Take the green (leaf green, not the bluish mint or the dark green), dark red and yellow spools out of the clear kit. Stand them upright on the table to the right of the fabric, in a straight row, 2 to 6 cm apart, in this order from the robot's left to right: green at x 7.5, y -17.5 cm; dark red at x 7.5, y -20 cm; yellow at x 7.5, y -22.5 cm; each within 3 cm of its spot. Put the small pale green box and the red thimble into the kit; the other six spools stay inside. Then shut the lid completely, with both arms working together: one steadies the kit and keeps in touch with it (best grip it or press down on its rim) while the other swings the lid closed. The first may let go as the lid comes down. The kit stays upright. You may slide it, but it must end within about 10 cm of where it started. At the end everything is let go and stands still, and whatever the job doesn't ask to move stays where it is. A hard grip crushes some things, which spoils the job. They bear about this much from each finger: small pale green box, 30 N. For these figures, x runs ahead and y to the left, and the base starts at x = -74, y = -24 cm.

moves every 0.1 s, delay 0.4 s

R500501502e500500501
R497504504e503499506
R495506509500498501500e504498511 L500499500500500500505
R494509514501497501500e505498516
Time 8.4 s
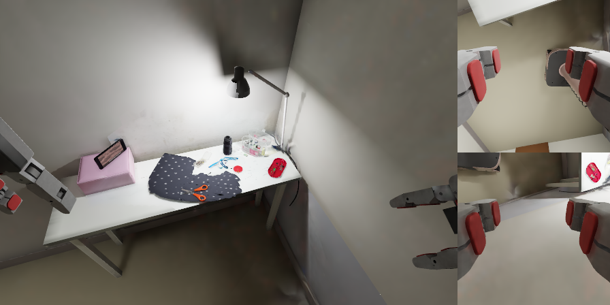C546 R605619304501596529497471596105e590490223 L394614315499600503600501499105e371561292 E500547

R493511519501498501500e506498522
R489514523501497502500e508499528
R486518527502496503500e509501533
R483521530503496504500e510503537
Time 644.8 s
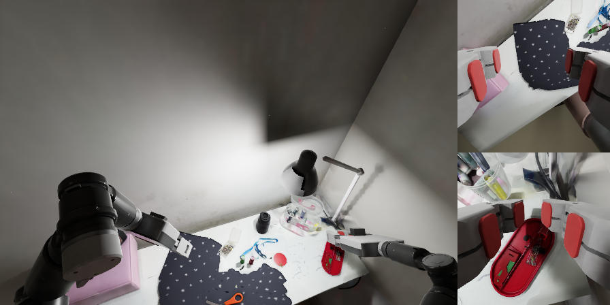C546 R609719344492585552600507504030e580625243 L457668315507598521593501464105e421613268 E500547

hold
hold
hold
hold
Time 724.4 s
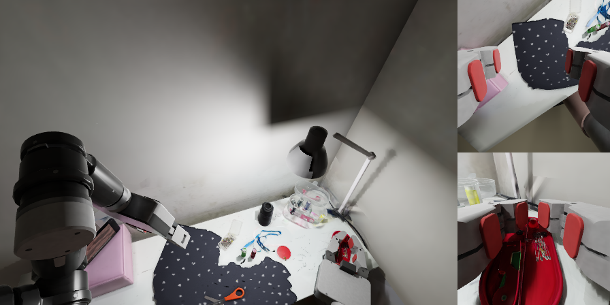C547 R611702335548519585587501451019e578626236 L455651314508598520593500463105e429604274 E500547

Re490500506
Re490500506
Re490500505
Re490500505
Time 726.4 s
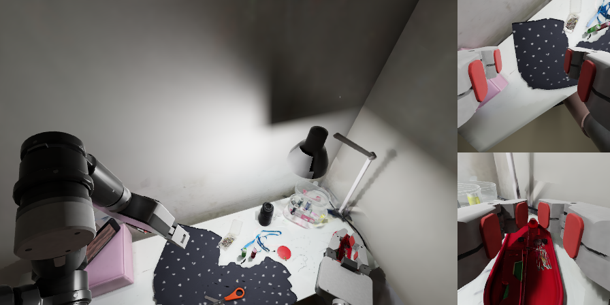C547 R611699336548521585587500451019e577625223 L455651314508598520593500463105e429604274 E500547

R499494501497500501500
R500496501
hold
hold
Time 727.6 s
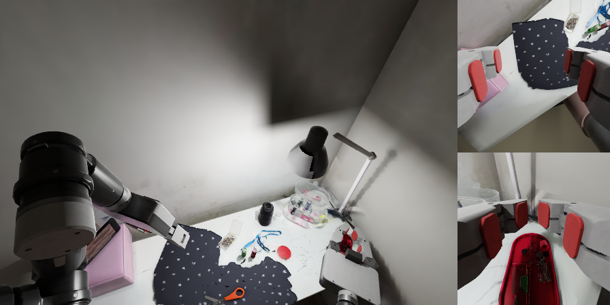C547 R611692337547529583587500451019e575621208 L455651314508598520593500463105e429604274 E500547

hold
hold
hold
hold
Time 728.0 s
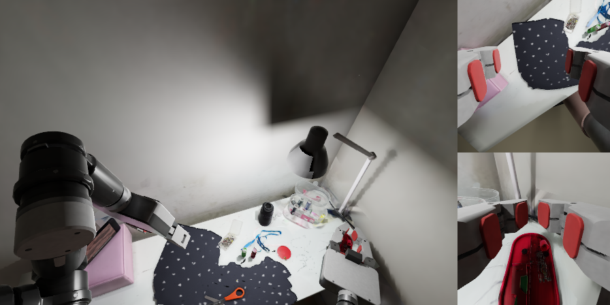C547 R611692337547529583587500451019e575621208 L455651314508598520593500463105e429604274 E500547

hold
hold
hold
hold
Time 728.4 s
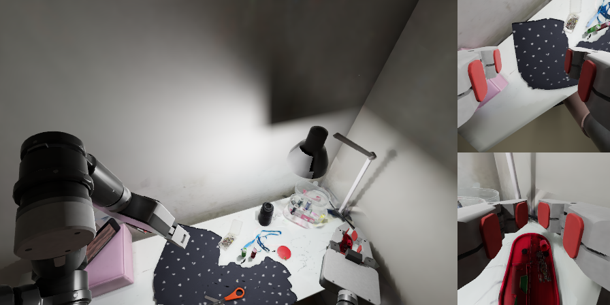C547 R611692337547529583587500451019e575621208 L455651314508598520593500463104e429604274 E500547

hold
hold
hold
hold
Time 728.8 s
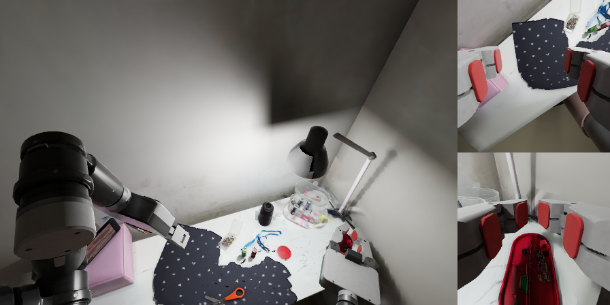C547 R611692337547529583587500451019e575621208 L455651314508598520593500463105e429604274 E500547

hold
hold
hold
hold
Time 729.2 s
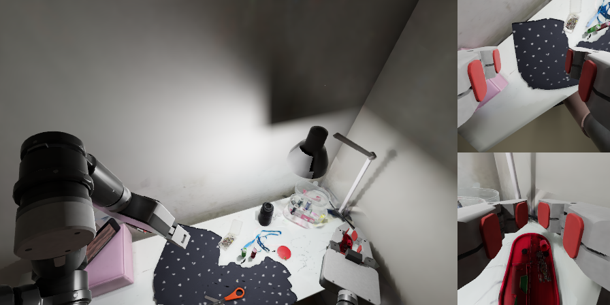C547 R611692337547529583587500451019e575621208 L455651314508598520593500463105e429604274 E500547

hold
hold
hold
hold
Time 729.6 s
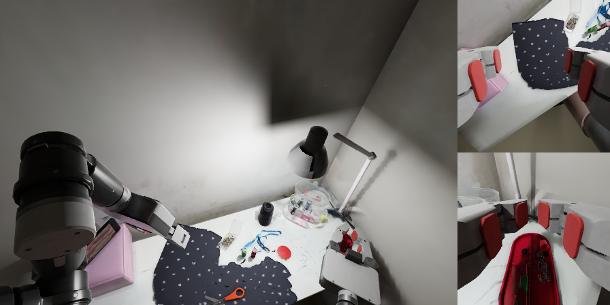C547 R611692337547529583587500451019e575621208 L455651314508598520593500463104e429604274 E500547

hold
hold
hold
hold
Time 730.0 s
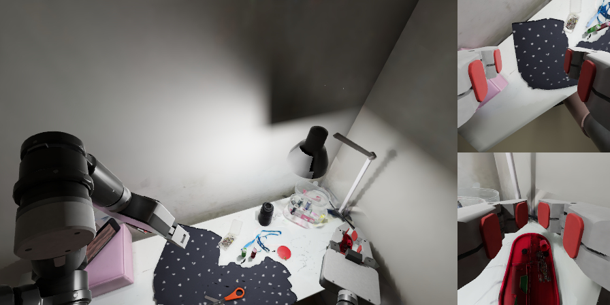C547 R611692337547529583587500451019e575621208 L455651314508598520593500463105e429604274 E500547

hold
hold
hold
hold
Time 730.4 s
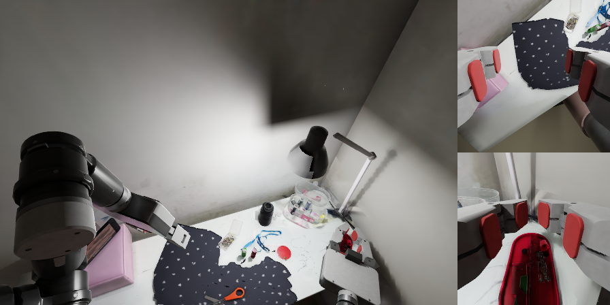C547 R611692337547529583587500451019e575621208 L455651314508598520593500463105e429604274 E500547

hold
hold
hold
hold
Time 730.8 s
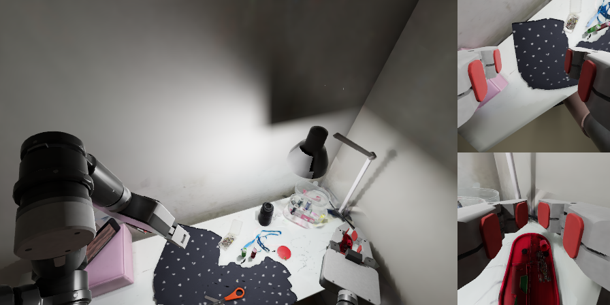C547 R611692337547529583587500451019e575621208 L455651314508598520593500463104e429604274 E500547

hold
hold
hold
hold
